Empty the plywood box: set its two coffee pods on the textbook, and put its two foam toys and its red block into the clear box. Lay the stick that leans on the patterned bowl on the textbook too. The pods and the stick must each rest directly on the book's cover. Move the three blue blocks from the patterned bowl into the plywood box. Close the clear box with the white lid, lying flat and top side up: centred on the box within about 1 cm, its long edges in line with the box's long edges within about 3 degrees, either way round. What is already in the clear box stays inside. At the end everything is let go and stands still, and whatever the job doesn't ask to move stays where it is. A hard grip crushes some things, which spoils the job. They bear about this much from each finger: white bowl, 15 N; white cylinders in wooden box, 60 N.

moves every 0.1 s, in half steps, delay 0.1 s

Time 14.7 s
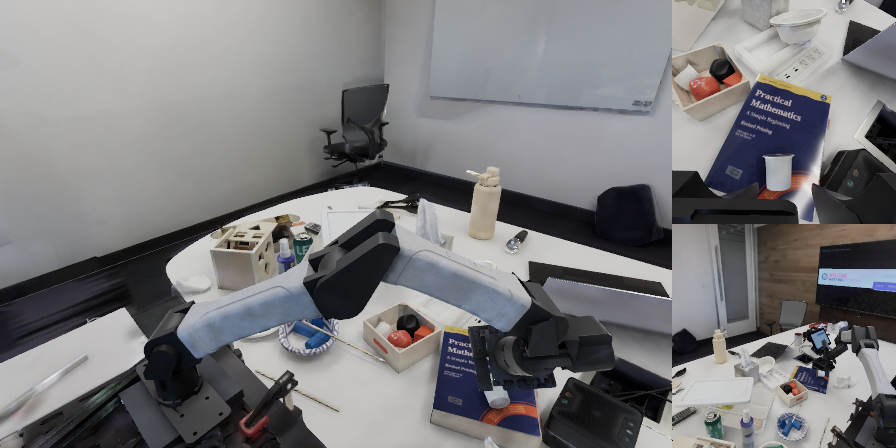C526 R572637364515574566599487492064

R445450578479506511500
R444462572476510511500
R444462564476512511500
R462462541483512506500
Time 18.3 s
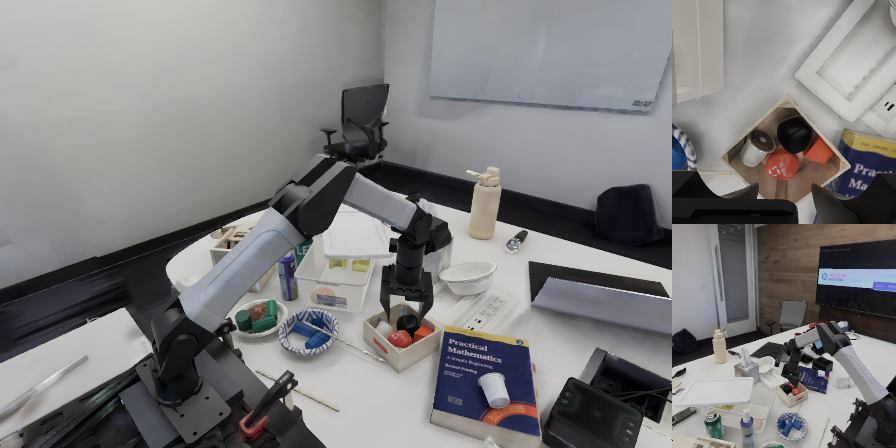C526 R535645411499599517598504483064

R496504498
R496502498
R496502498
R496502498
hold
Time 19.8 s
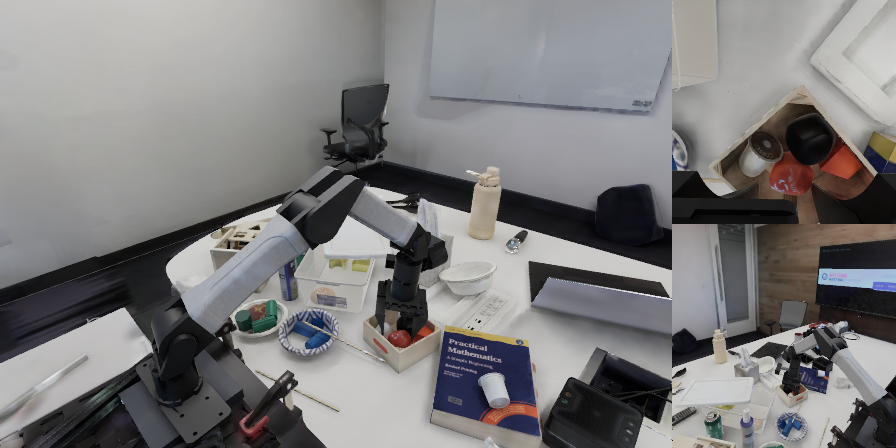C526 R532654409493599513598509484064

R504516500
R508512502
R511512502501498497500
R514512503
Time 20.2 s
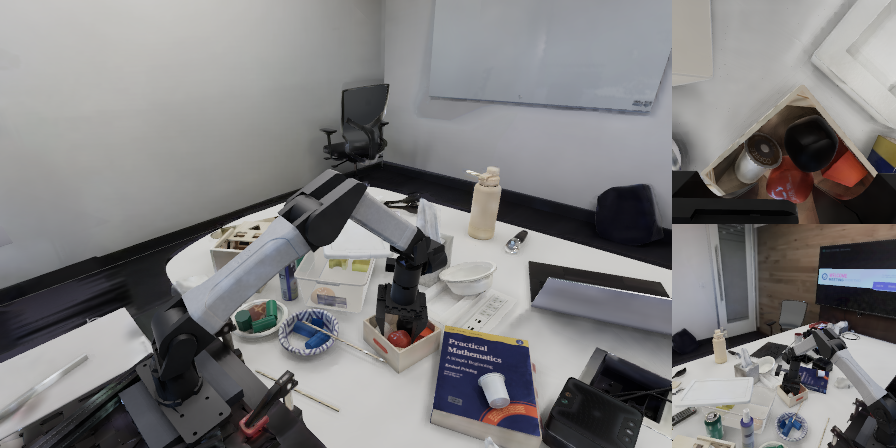C526 R532657409493599513598509484064

R514512503
R514516503502498496500
R512516504
R511510502
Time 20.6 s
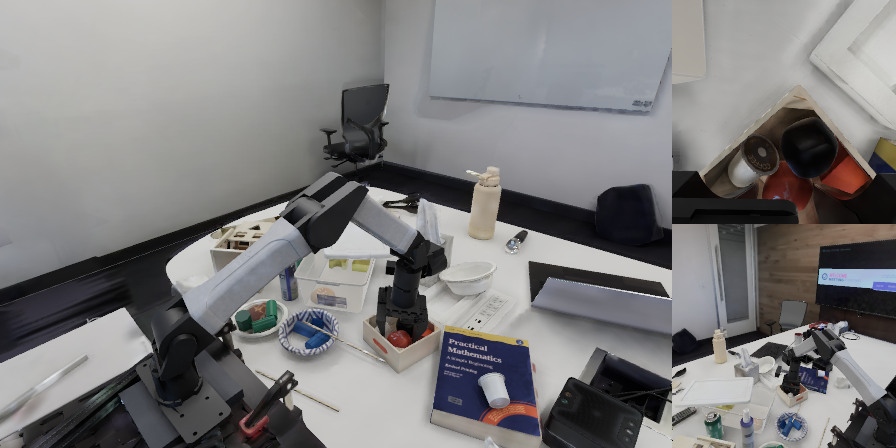C526 R532659409494599513598508484064

R508502502
R508502502
R508502502
R508502502
R508500502
R508500502
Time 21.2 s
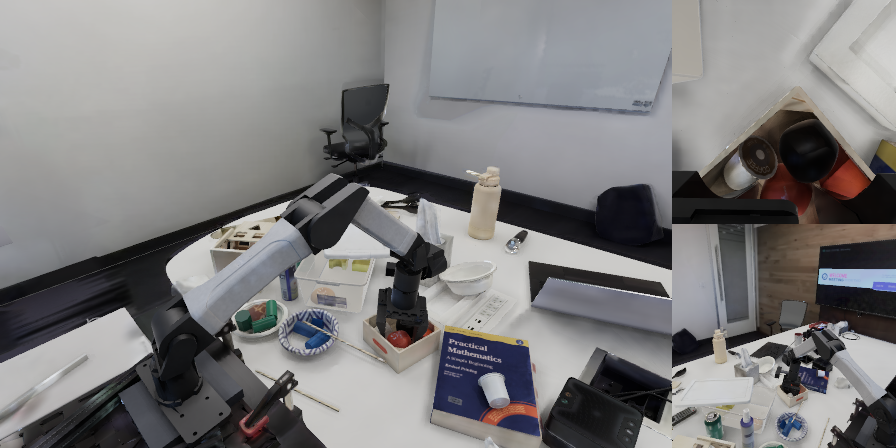C526 R532660409494599513598508484064

R508500502
R507500503
R505498504
R504498502
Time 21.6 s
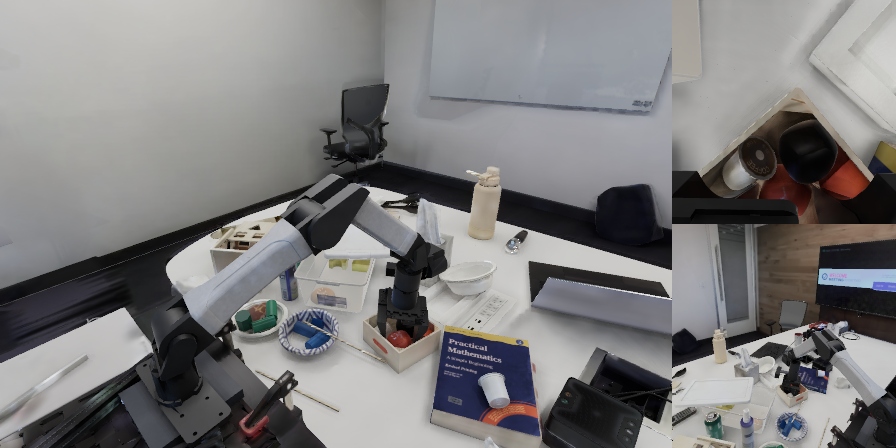C526 R533660410494599513599508485064

hold
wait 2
R501498502500500500493
R501498502500500500493
R500498500500500500487
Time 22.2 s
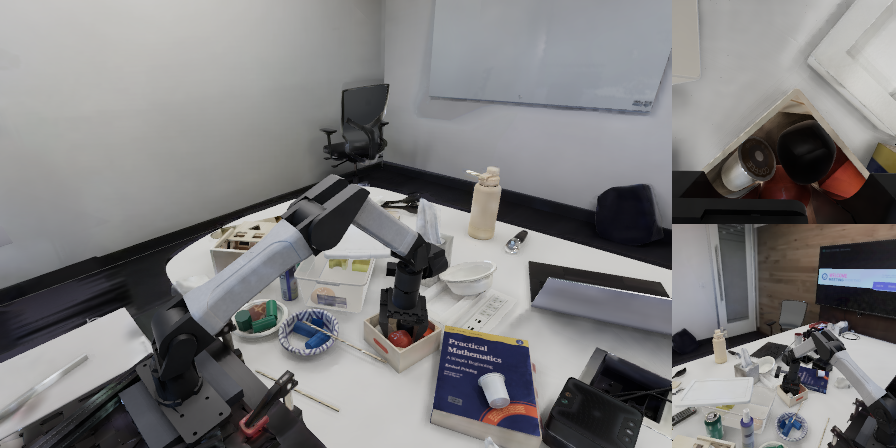C526 R533660410495599513599507486057

R500496500500500500487
R500494500500500500487
R500494500500500500487
R500494500500500500493
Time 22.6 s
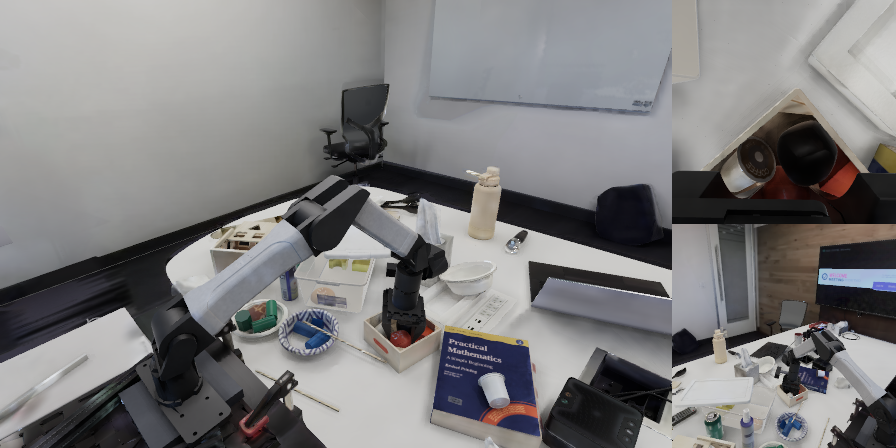C526 R533661410495599513599507486045

R501494502502500499487
R501494502501500497493
R500494500500500500493
R500496500500500500493
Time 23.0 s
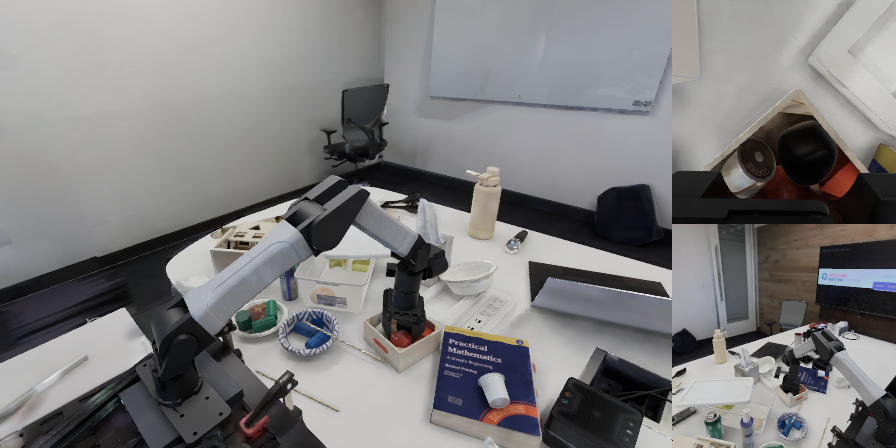C526 R533661410495599513599507486045

R500496500
R501496502
R500496500
R500496500
R500496500
R500496500
R500496500
R500496500
hold
hold
R500496500
R500496500
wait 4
R500496500
R501496502
R503496501
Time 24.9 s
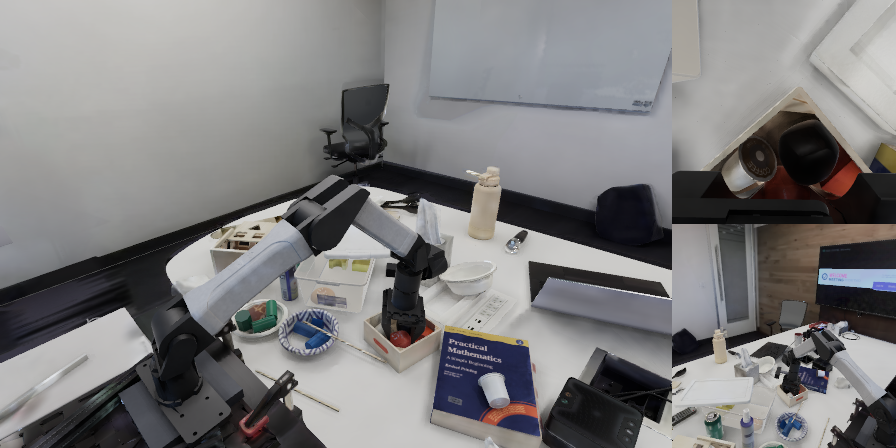C526 R533661410494599513599508486045

R503498501
R504498502
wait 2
R504498502
R513464506503500493490
R524430511504500488490
R520412506502500489490
R513412499501502490490
R504410491497502492490
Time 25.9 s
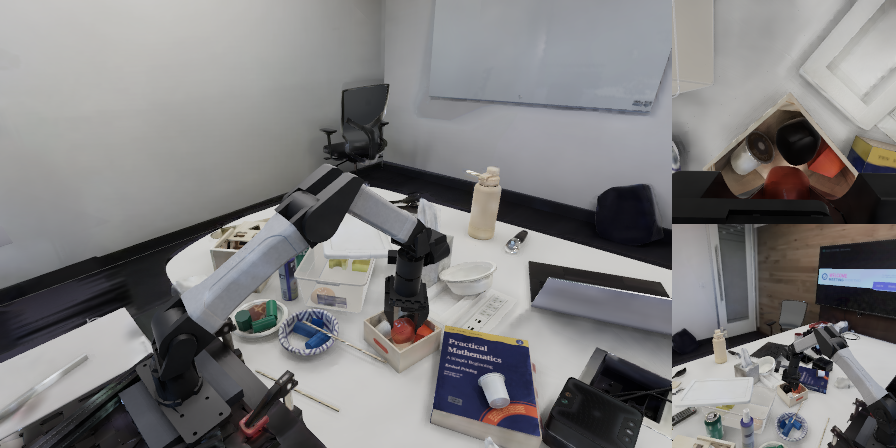C526 R536650411499599516599504486045

R494408483495502496490
R479404497501502497490
R473400517510504496490
R454410539513504499490
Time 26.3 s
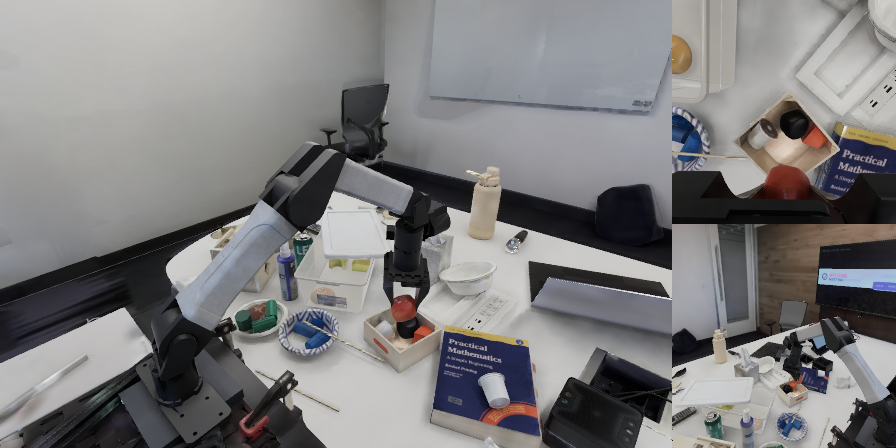C526 R535632410501599517599501486045

R436422560517504501490
R424448570517504504490
R420468568516506506490
R432482560514508507490
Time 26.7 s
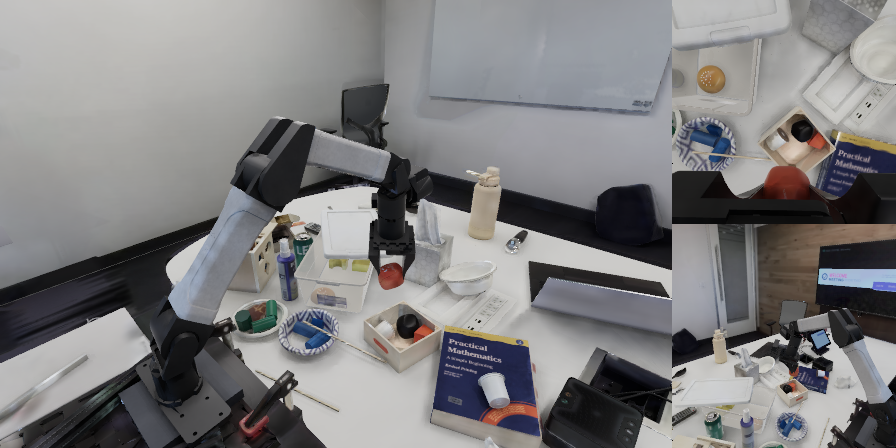C526 R528618417505597524599498486045

R437488557513508509490
R438488559513508506490
R439488560513508506490
R434490564515508505490
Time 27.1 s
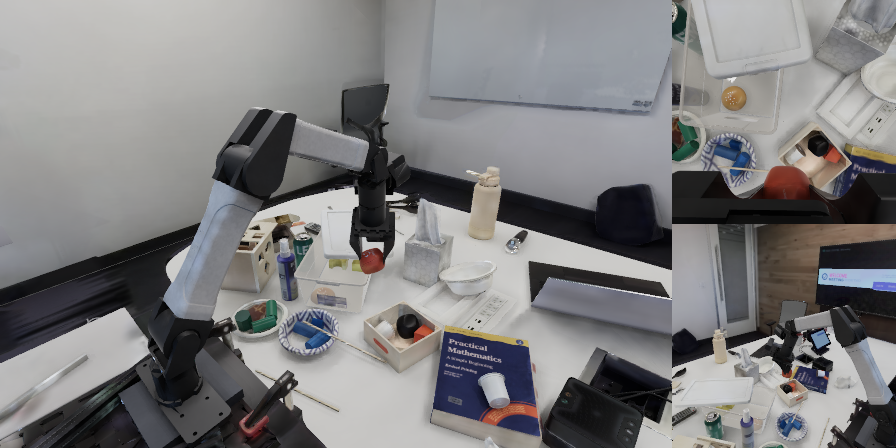C526 R517613428505595531599500485045

R433492566515508505490
R433496559513508506490
R432502560513508509490
R432506560513508509490
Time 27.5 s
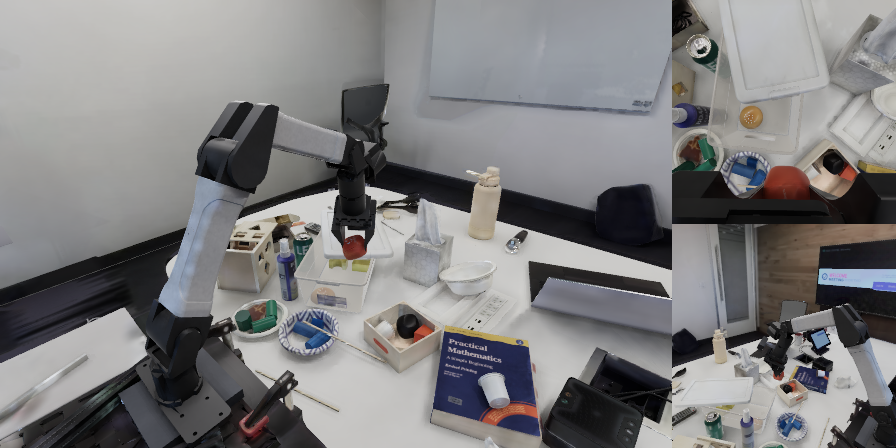C526 R508610439506592539599500484045

R435510558510508508490
R432518558510508508490
R432524558510508508490
R435528554508508509490
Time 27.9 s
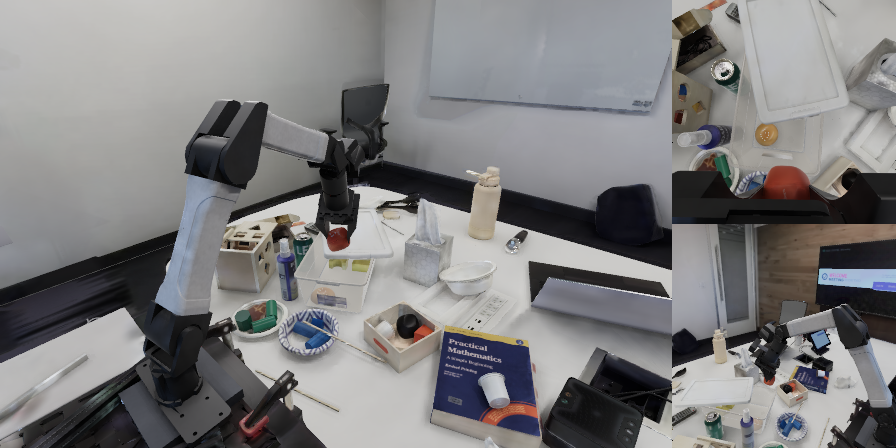C526 R498610449506589546599502484045

R444540543503508508490
R458550531498508508490
R469560518494508509490
R478570510491508508490
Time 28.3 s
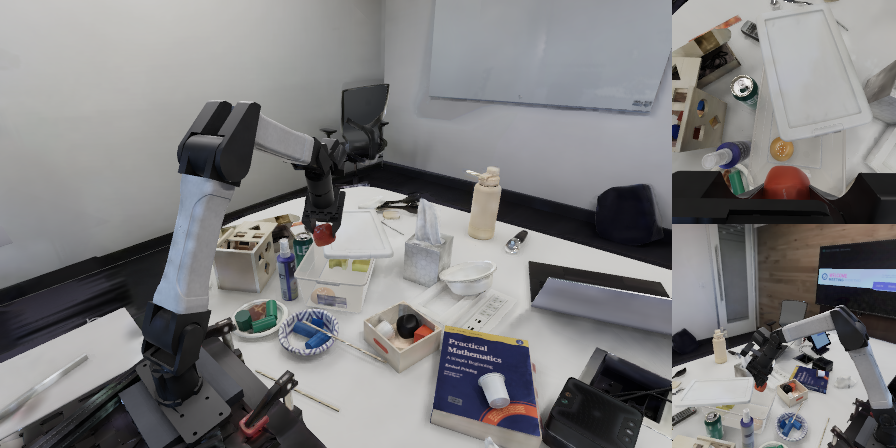C526 R490611457504586551599504484045

R484572501488508508490
R487580494487506509490
R489580490484504508490
R491580489484504508490
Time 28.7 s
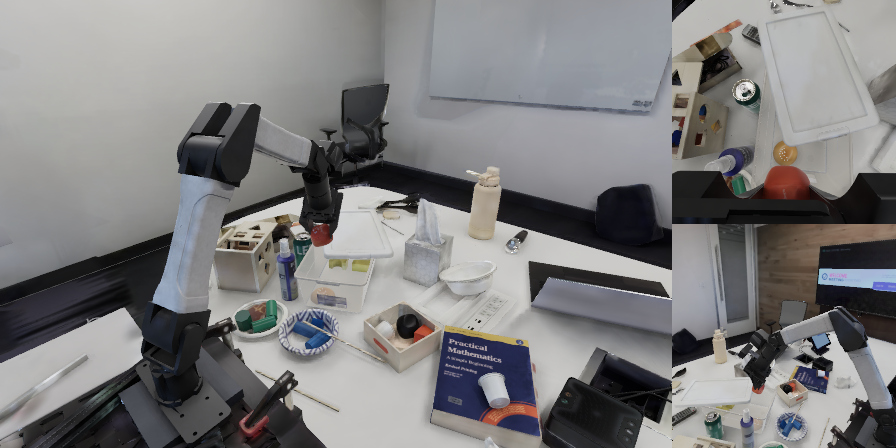C526 R488612459505585552598506482045

R492578491485504507490
R492576491485504507490
R492576491485504507490
R492574491485504507490
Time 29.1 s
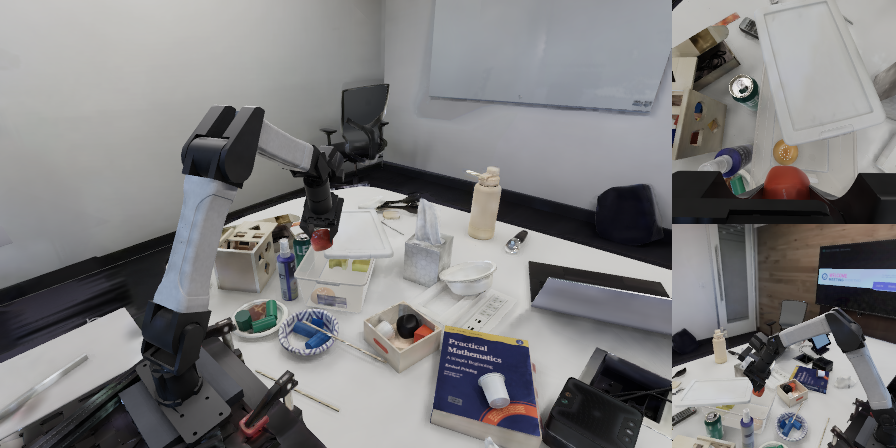C526 R488616459504586550598506482045

R492568491487502506490
R493560493489502505490
R493556493489502505490
R493556493489502505490
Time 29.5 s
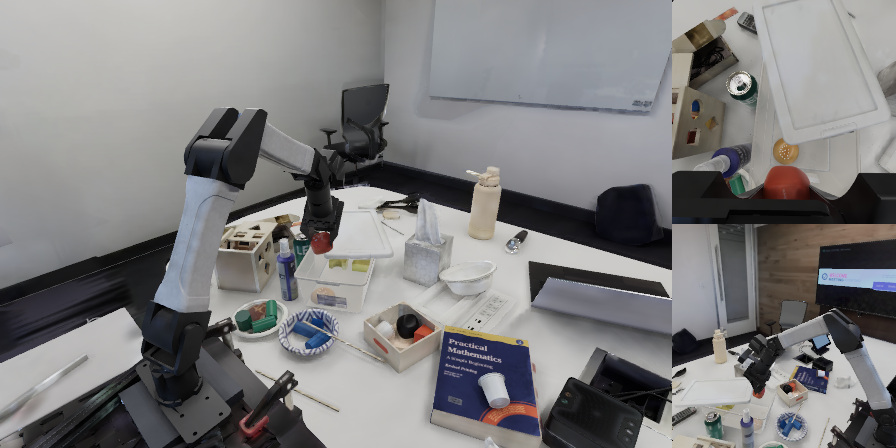C526 R488618459503587549598507481045

R493556493489502505490
R493550493490502504490
R494530494495502503490
R496510498
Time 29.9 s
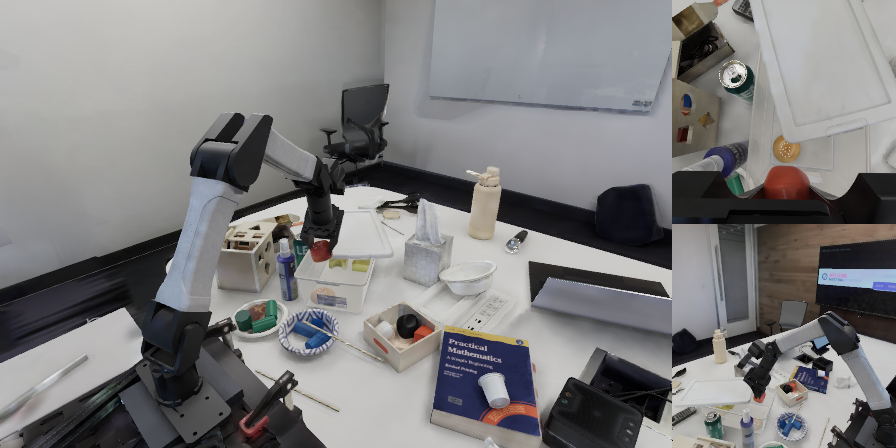C526 R487624458502589545598508481045

hold
hold
hold
R498524501496500500490
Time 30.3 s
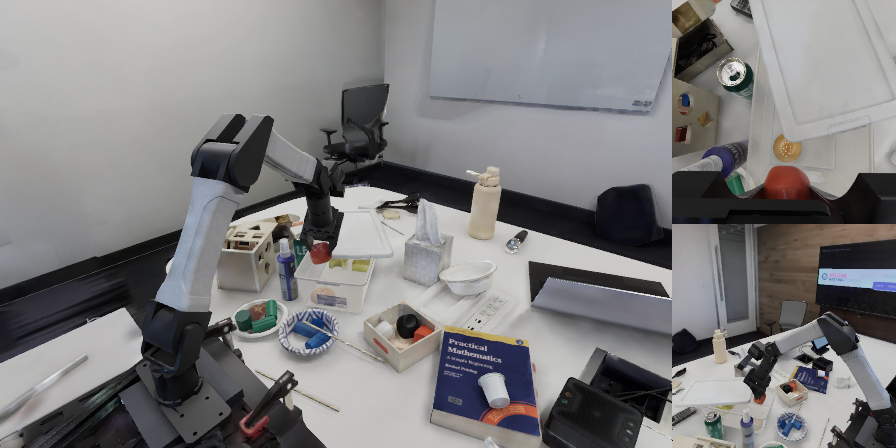C526 R487625458502589545598508480045

R496548500494502502490
R494568502492502503490
R494574502492502503490
R495576496492502503490
